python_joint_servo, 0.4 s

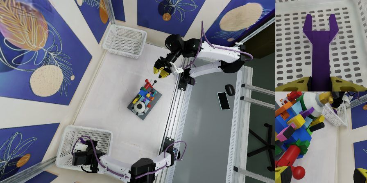R joints 4 59 58 -39 -56 -95, 254 -149 282, 37 85 -37, 59 9 80, 59. L joints 13 129 103 -26 6 7, 572 418 77, 62 4 -78, 8 -100 1, 18. Camera 293 115 847, 8 -22 -97, -95 -31 -1
right.servo_j([0.066, 1.035, 1.011, -0.677, -0.983, -1.659])
right.gripper.move(0.059)
left.servo_j([0.231, 2.248, 1.800, -0.449, 0.111, 0.118])
left.gripper.move(0.018)

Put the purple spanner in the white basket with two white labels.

right.gripper.move(0.060)
left.servo_j([0.238, 2.329, 1.806, -0.299, 0.145, 0.142])
left.gripper.move(0.000)
